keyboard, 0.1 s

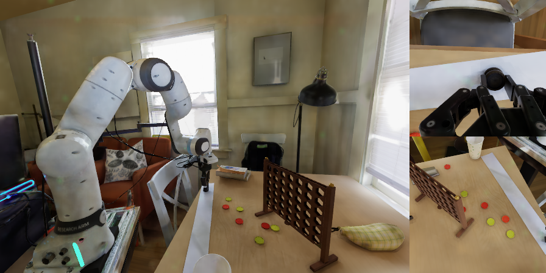R -16 470 885, 0 100 0, 21 0 98, 31. Camera 492, -1 19 98, 100 5 0

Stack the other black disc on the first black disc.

> z22
